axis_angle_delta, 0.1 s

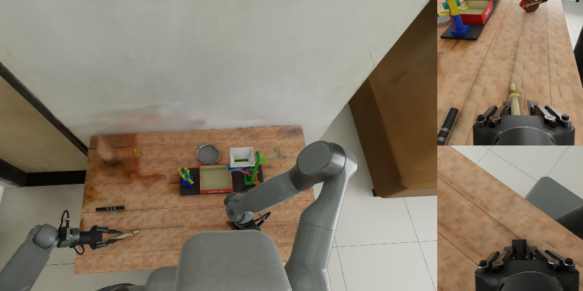R 206 -150 43, -20 -17 -97, -63 77 0, 25. L 241 386 50, 12 -74 -67, -99 -16 0, 28. Camera 48 -18 1272, 44 -2 -90, -4 -100 0

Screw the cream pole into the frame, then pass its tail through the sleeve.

right position: 0.0 0.0 0.0; gripper: 0.0
left position: -0.1 1.1 0.0; rotation: 0.02 0.02 1.00 1.6; gripper: 2.7
